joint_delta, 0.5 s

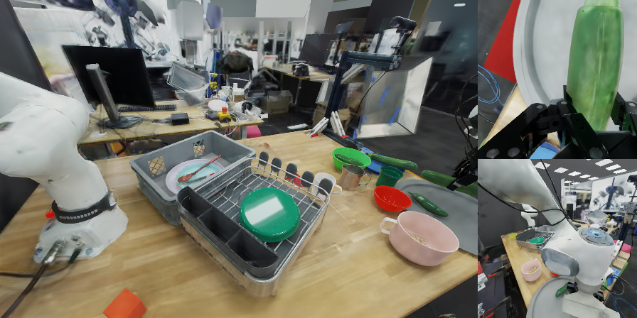R joints -31 34 -5 -119 26 154 -93, 481 -336 71, 12 9 -99, -56 83 1, 40. Camera 193 573 520, 80 -25 -55, -28 -96 2

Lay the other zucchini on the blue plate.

R578548474599459458644500
